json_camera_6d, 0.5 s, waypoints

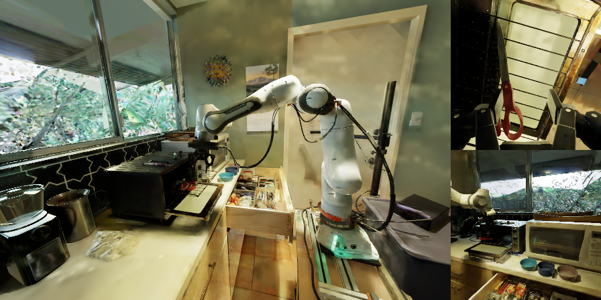R -133 112 860, -11 97 22, 99 10 4, 58. Camera 486, -4 -98 -22
{"arm": {"position": [-0.133, 0.112, 0.860], "rotation": [-0.017, -0.223, 0.975, 0.994, 0.102, 0.041], "gripper": 0.058}}

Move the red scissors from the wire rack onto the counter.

{"arm": {"position": [-0.164, 0.116, 0.858], "rotation": [0.146, -0.216, 0.966, 0.984, 0.136, -0.118], "gripper": 0.059}}
